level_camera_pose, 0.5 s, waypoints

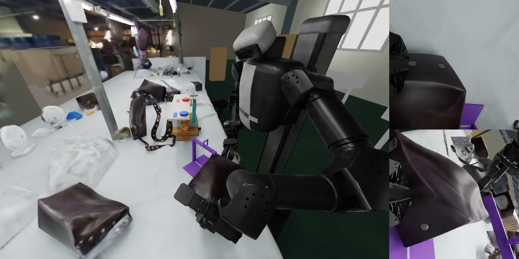R 175 590 621, -36 20 -91, -85 34 40, 11. L 21 561 332, -18 78 60, 54 -43 73, 9. Camera 662, 0 52 86, 100 1 0
R544647405464520409415534540011 L505640333482578560554457573009

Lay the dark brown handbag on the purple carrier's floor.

R543645410459517410417534545010 L503641343487577562558455568011
